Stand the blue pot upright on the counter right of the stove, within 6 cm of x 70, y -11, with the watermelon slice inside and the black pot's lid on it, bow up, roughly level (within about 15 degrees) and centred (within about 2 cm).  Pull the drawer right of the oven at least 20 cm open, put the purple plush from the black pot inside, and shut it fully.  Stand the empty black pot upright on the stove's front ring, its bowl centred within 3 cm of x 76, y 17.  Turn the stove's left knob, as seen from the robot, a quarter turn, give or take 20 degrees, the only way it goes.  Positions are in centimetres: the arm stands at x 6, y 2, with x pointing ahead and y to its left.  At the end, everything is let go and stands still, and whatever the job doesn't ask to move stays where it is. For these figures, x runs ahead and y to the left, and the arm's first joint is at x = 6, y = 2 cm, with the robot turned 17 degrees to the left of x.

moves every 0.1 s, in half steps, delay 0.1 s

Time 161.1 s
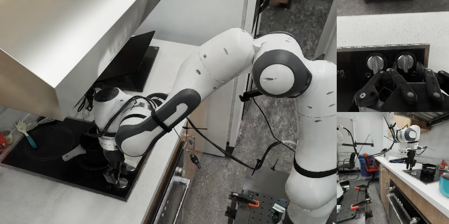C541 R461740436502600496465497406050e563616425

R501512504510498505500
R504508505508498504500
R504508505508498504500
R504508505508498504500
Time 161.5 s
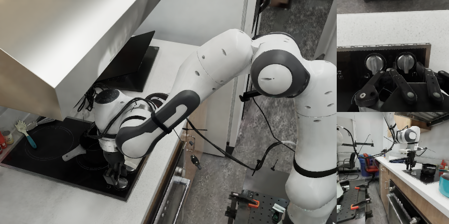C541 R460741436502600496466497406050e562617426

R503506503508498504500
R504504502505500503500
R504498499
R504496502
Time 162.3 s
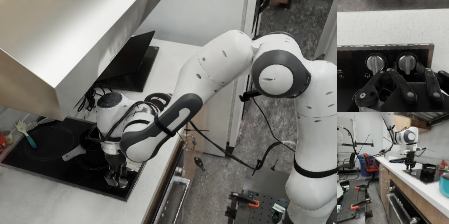C541 R460742437500600500467500406050e563616425

hold
hold
hold
hold
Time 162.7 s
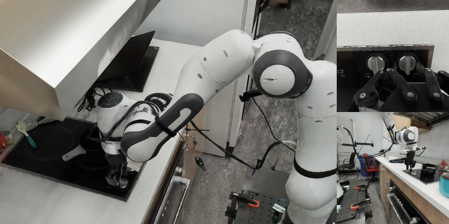C541 R461742437500600500467500406050e563616424

hold
R497500500499500498460
R497500500499500498460
R497500500499500498460
R497500500499500498463
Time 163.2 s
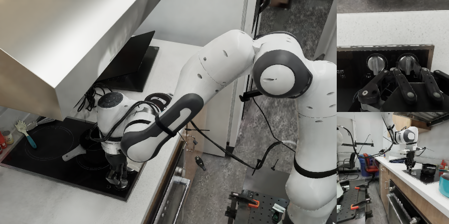C541 R461742437500600500467500406032e563616424

R497498500499500498473
R500500506499502498480
R500500506499482498480
R500502506499462498480
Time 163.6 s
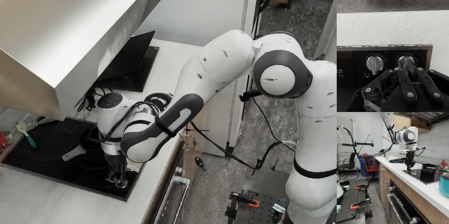C541 R461742436500600500467500406020e563616424

R500502506499424498490
R500502506499394498490
R500502506499370498490
R500502506499358498490
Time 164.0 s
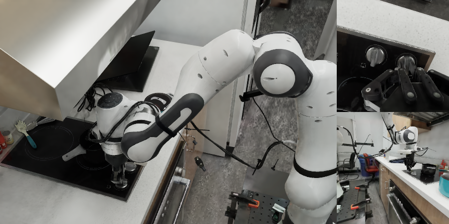C541 R461742436500600500502500400020e563616425

R500502506500352497490
R500502506500348497490
R500502506500358497490e503510529
R500502506499370498490e504510526
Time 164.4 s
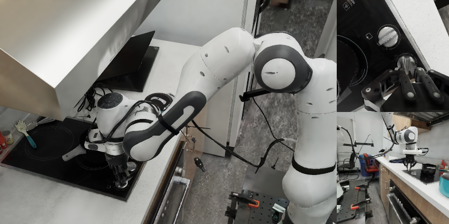C541 R461742436500600500568500427020e564617429

R500502506499412498490
R498502507499448498490
R498502507499474498490
R498502507499484498490
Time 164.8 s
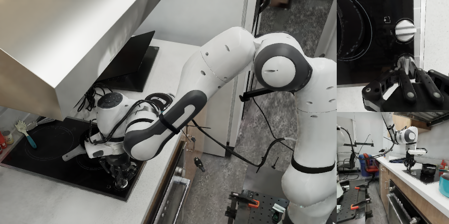C541 R461742436500600500592500461020e565618430

R498502507500490500490
R498502507500492500490
R498502507
R498502507
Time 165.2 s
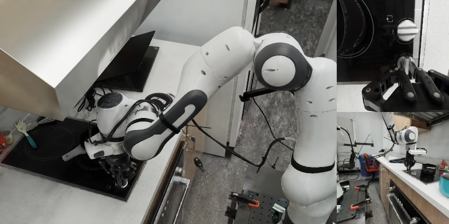C541 R461742436500600500594500465020e565618431

R498502507
R498502507
R498502507
R498502507
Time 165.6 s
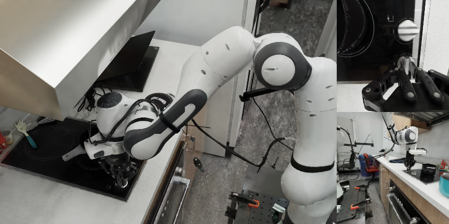C541 R461742436500600500594500466020e565618432

R498502507
R498500507500500500530
R498498507500500500530
R500466506500500500530
R497434497498500501522
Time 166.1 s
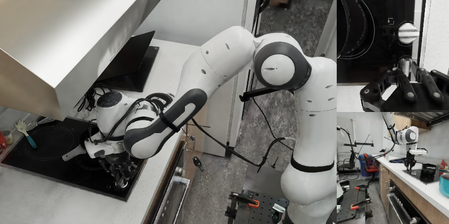C541 R461742438501600500594499467033e565618432

R512396480498500501512
R528368465
R560362457
R585370454
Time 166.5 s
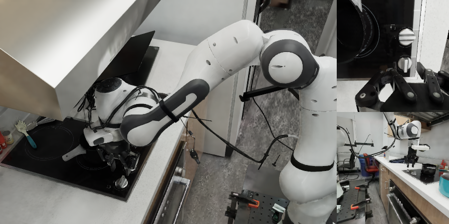C541 R462731440501600498594498467050e569615429

R593400458506502500500
R595428464508504501500
R575460473510504499500
R551480480508504501500
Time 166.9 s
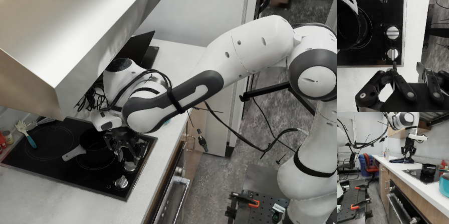C541 R470715436501600496595498468050e578607413

R533494483507504502500
R520500483
R513500484
R509500482501504504500
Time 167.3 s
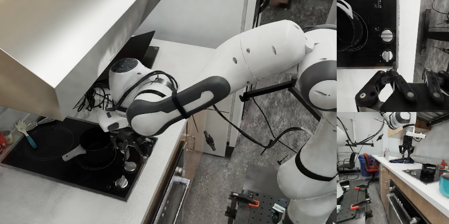C541 R475714435502600499595498468050e581605404

R505496485501504504500
R501496489504504505500
R499496493
R497498497
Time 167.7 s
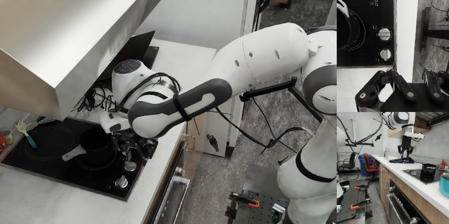C541 R476714434501600499594499467050e582604402

hold
R496500501
R494502500
R494502500
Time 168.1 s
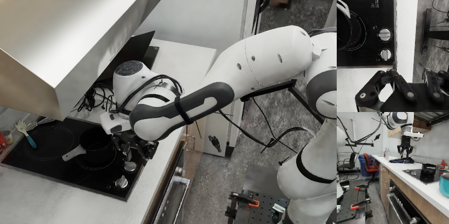C541 R476714434500600501594500467050e583604399

R496502498
R496502498
R496502498
R496502498
R494502500
R494500500
R496498501
R496496501
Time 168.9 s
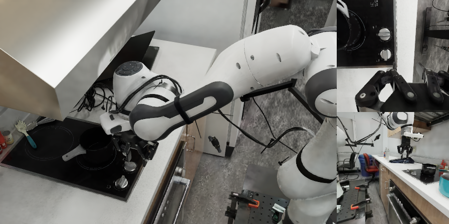C541 R476714433500600500594500466050e583604400

R496494501
R498496501
hold
hold
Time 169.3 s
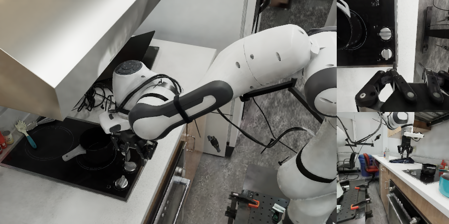C541 R475714433500600500594500466050e583604401

hold
hold
hold
hold
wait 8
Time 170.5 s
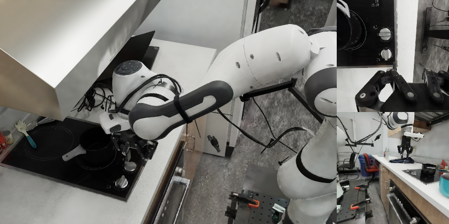C541 R475714433500600500594500466050e583604401

done
